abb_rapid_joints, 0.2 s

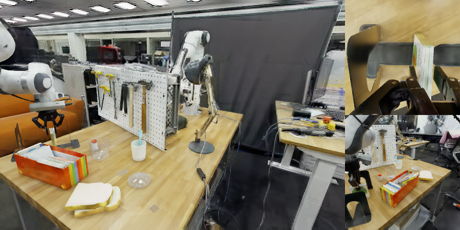R joints 34 53 7 -78 -7 131 -22, 567 470 95, 0 0 -100, -90 44 0, 30. Camera 161 -475 481, 83 46 -31, 50 -87 4
MoveAbsJ [34.5,53.1,6.8,-77.5,-6.6,130.7,-22.5], vmax, fine, tool0;
g_MoveTo 30.5;

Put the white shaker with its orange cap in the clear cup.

MoveAbsJ [34.1,48.8,7.2,-78.8,-6.2,127.6,-22.7], vmax, fine, tool0;
